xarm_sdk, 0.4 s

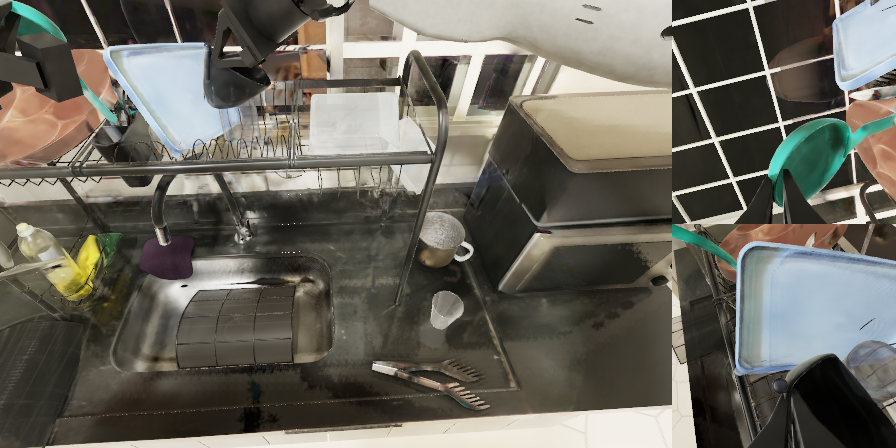R 614 207 604, 22 79 -57, 95 -32 -7, 3. L 518 371 685, 100 0 -7, -6 23 -97, 6. Base. Head 0 49. Camera 158 59 786, 66 -1 -75, -1 -100 0
right.set_servo_cartesian([614.4, 207.1, 603.7, -173.1, -54.7, 66.0])
right.set_gripper_position(24)
left.set_servo_cartesian([518.0, 370.6, 684.6, -93.9, 13.4, -90.8])
left.set_gripper_position(61)
base.move(0.0, 0.0, 0.0)
head.move(0.0, 48.8)

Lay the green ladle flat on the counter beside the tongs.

right.set_servo_cartesian([614.2, 206.3, 602.1, -172.9, -54.3, 65.8])
right.set_gripper_position(0)
left.set_servo_cartesian([510.4, 370.8, 691.2, -93.9, 13.3, -90.7])
left.set_gripper_position(0)
